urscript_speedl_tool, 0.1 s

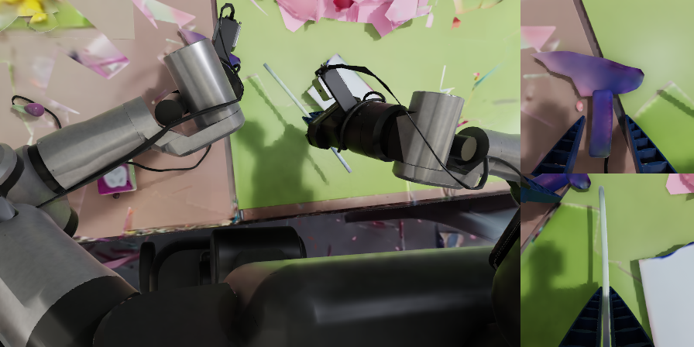R 261 665 182, -28 90 33, 77 0 64, 7. L 66 710 258, 10 90 42, 97 0 -23, 52. Camera 721, 23 97 10, 97 -23 0

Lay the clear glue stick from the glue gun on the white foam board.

speedl(in_tool([-0.022, 0.051, -0.010, 0.10, 0.01, -0.04]), a=5) # right
rq_move(255) # right
speedl(in_tool([-0.006, -0.005, 0.001, 0.00, 0.00, 0.00]), a=5) # left
rq_move(123) # left
